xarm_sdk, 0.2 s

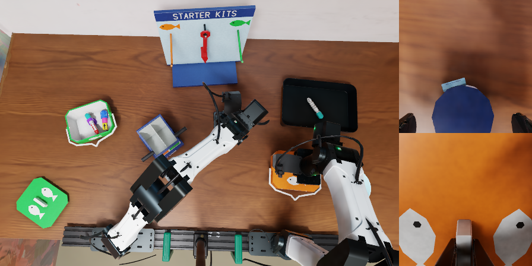R 232 -305 79, -1 0 -100, 100 -7 -1, 9. L 414 -85 55, 51 3 -86, 8 -100 1, 65. Camera 145 6 874, 25 1 -97, 3 -100 0
right.set_servo_cartesian([232.2, -304.6, 79.3, -179.5, 0.1, 86.1])
right.set_gripper_position(79)
left.set_servo_cartesian([414.4, -85.0, 55.3, 179.5, -31.0, 4.6])
left.set_gripper_position(569)

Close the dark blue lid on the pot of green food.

right.set_servo_cartesian([232.1, -304.6, 79.3, -179.5, 0.1, 86.1])
right.set_gripper_position(0)
left.set_servo_cartesian([415.6, -80.0, 37.1, 180.6, -29.9, 4.9])
left.set_gripper_position(578)
